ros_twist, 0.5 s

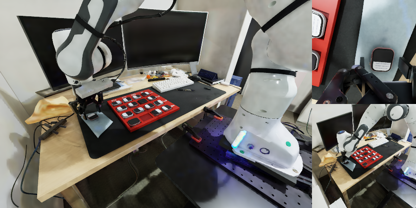R 547 363 24, 2 -1 -100, -21 98 -1, 66. Camera -3 475 368, 61 -60 -52, -70 -72 1

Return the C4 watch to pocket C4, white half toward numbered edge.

twist: {linear: {x: 0.001, y: 0.000, z: -0.007}, angular: {x: 0.00, y: 0.01, z: -0.06}}
gripper: {position: 0.066}
